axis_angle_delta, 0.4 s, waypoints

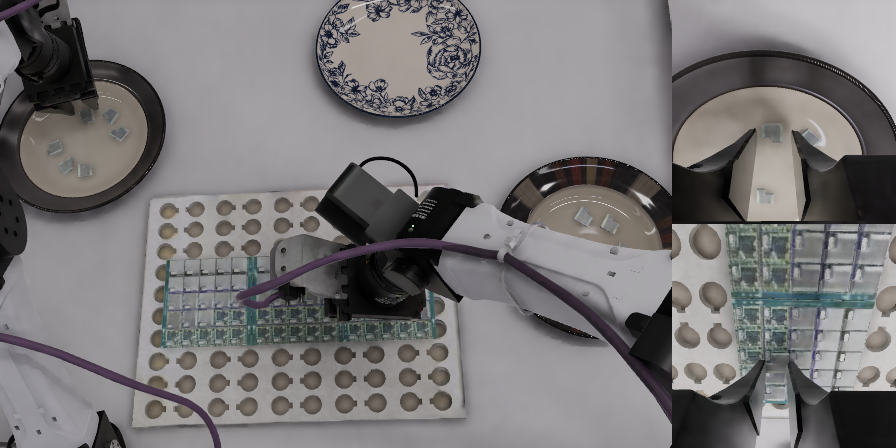R 212 22 43, -3 36 -93, 100 7 -1, 18. L 486 429 37, 37 10 -92, 26 -97 0, 28. Camera -2 5 854, 36 9 -93, 4 -100 -8

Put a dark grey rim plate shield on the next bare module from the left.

right position: -0.2 -0.3 -0.6; rotation: -0.81 0.24 -0.54 1.2; gripper: 1.3
left position: -0.2 0.3 -1.3; rotation: -0.28 0.76 0.58 0.5; gripper: 2.9
